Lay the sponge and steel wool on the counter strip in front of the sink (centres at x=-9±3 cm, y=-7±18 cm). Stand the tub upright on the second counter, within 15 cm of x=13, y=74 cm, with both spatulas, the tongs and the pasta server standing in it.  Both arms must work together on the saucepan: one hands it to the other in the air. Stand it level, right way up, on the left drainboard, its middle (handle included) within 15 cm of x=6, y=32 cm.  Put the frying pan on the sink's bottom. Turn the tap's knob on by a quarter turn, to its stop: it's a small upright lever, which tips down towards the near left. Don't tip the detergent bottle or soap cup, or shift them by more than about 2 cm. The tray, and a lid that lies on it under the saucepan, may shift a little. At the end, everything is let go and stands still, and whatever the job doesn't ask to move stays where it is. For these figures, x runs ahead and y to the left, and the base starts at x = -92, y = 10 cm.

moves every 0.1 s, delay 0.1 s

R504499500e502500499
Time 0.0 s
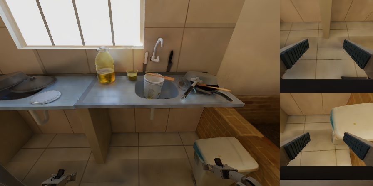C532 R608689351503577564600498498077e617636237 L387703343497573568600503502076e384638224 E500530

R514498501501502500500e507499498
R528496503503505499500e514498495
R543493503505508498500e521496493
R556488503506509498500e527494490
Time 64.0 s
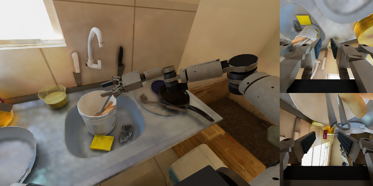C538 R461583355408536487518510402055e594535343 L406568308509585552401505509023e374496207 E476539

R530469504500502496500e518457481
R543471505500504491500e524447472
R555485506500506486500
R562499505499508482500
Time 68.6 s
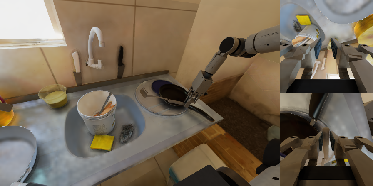C538 R569601361488599506480504402015e605493304 L406568308509585552401505510023e374496207 E476539

R466451497517486493490
R464452495519484492490
R464452495519484492490
R464452496519484493490
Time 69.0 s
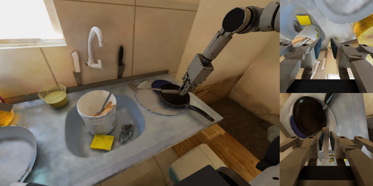C538 R555580359495596529502529404015e595486285 L406568308509585552401505510023e374496207 E476539

R463451496519484493490
R463451495519484492490e479501457
R463452495520484492490e481503459
R463455496521483492490
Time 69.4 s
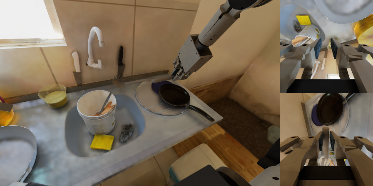C538 R539559358495584554529553420015e587485267 L406568308509585552401505510023e374496207 E476539

R462458496521482491490
R463464496521482491490
R465470496521482492490
R468478496521483492490
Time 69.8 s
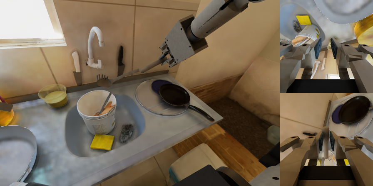C538 R520540356485561578558569457015e582488252 L406568308509585552401505510023e374496207 E476539

R469483497521483491490
R470488498521482491490
R471491498520482491490
R472492497520483491490
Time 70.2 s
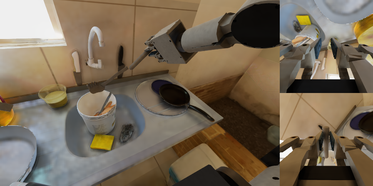C538 R508534356471539587572569493015e579491244 L406568308509585552401505510023e374496207 E476539

R472492498521483492490
R472492498521483491490
R472492498521483491490
R472492498521483491490
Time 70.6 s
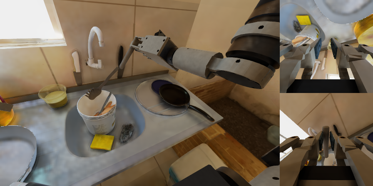C538 R493530354448513584576552539015e571496239 L406568308509585552401505510023e374496207 E476539

R473493499520483491490
R473493499521483491490
R473493499521483491490e483498531
R473494499520483492490
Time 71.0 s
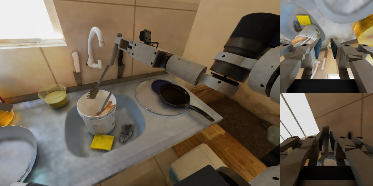C538 R482526353430498571568527568015e560502241 L406568308509585552401505510023e374496207 E476539

R473494499520483492490
R485498501511491495490e496496526
R497501502e503495510
hold
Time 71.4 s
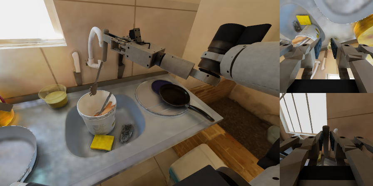C538 R473525353418492556556505583015e556501254 L406568308509585552401505510023e374496207 E476539

hold
hold
R503511507
R506523515
R500537513e493501535
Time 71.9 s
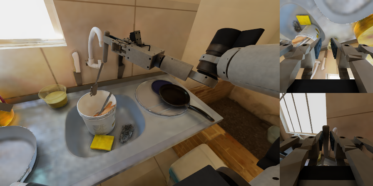C538 R474528355417491556555505583015e554501258 L406568308509585552401505510023e374496207 E476539

R493546507e491503539
R490548503
R489549501
R489549501e486518538
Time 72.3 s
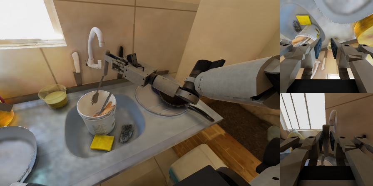C538 R471546358418491556556505583015e548505272 L406568308509585552401505510023e374496207 E476539

R489549501e489519543
R490542501
R492535500
R493529500e497515530
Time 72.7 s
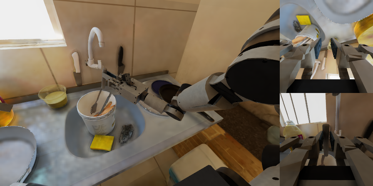C538 R466564358418491556556505583015e543514286 L406568308509585552401505510023e374496207 E476539

R494526500e502513535
R495524501
R494524501
R496514500e501510517
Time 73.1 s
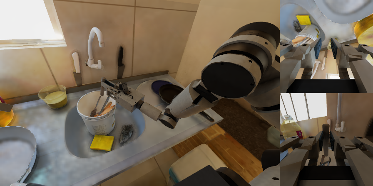C538 R464575358418491556556505583015e541520296 L406568308509585552401505510023e374496207 E476539

R499504500e505501513
hold
hold
hold
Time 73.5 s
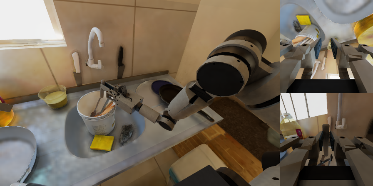C538 R463578358417492556556505583015e541522300 L406568308509585552401505509023e376496208 E476539

R500500500500500500522 L508505511500496500500
R500500499500500500522 L516510521499493500500
R500500500500500500519e509498516 L522515528499491500500
R500500500e512498521 L526517533499488500500
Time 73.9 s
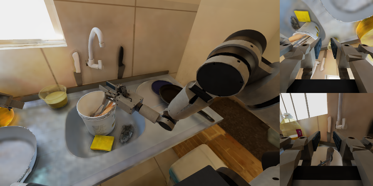C538 R463578358417492556555505583036e542521300 L412571316505585553400506500023e385496216 E476539

R509487496 L528518534498488500500
R515475490 L528518535498488500500
R527471489497498492500e544451498 L527518535498488501500
R536472488494497485500e568433489 L528518534498489501500
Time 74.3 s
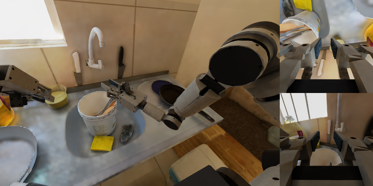C538 R469572356417496556555505583036e550514300 L423578329496586551402506483023e403500230 E476539

R541472490491495480500 L529518535499489500500
R542479491489493475500 L528519534499488500500
R537482490491492478500 L516511519499494500500
R522484494496494488500 L505504505
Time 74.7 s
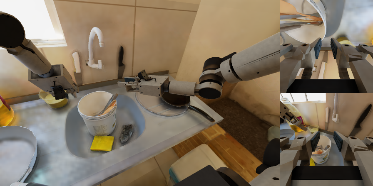C538 R488568352420535548552501585036e584491294 L434584343488587548406505467023e420513245 E476539

R514487491496494490500
R516490493497494489500
R524486500496494487500
R519492499497495489500
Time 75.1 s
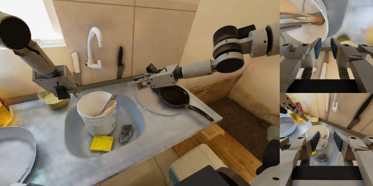C538 R498568350427556540547498588036e610493306 L434585344488587547406505467023e421515246 E476539

R525492499494494487500
R539503498491492478500
R542507498490491477500
R544510499491492476500e487498502
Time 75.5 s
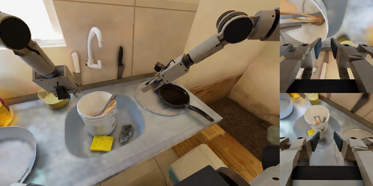C538 R513571347446580524540499592036e618501317 L434585344488587547406505467023e421515246 E476539

R544512500491492476500e478494499 Le494503503
R524504504496494487500 Le494503503
R503496506501497499500
R500495506502498502500
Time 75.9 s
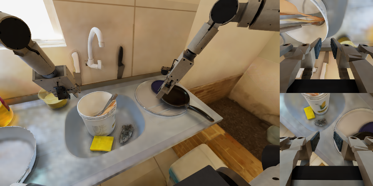C538 R526576345469595511534500594036e612500317 L434585344488587547406505467023e420516247 E476539

R500495506501498502500
R500495506501497502500
R500495506502497502500
R500497504
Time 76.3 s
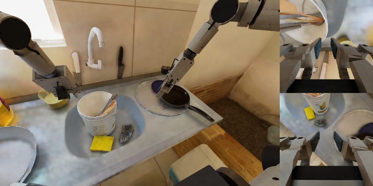C538 R526576346469594511533500594036e612500317 L434585344488587547406505467023e420516247 E476539

R500498502
hold
hold
hold
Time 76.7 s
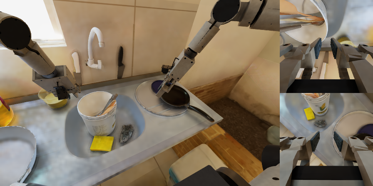C538 R526575346468594511532500595036e612500318 L434585344488587547406505467023e420516247 E476539

hold
L499512503501500500519
L499524505502499501519
L499532506502499501512
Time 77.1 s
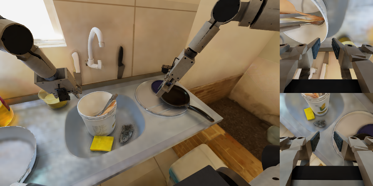C538 R526575346468594511532499595036e613500318 L434588345488587549406505466034e420516247 E476539

L498537508503500501500
L498534507
L498528506
L498526506
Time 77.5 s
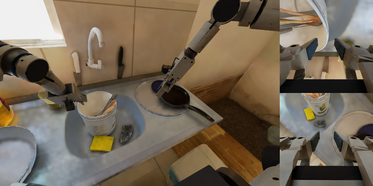C538 R526575347468594511532499595036e613500318 L433604348487585551406506466041e420521250 E476539

L498525506
L499514503
L499504501
Le496502502
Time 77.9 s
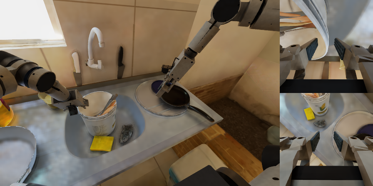C538 R526575347468594511532499595036e613500318 L433610350486585551406506466041e421524252 E476539

hold
hold
L500500500500500500460
L500500500500500500460
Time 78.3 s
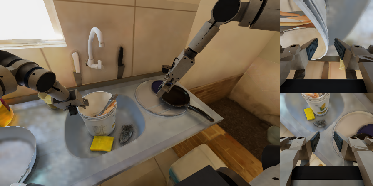C538 R526575347468594511532499595036e613500318 L433610350486585551406506466035e420525252 E476539

L500500500500500500471
L500500500500500500489
L500500500500500500490
L500500500500500500490
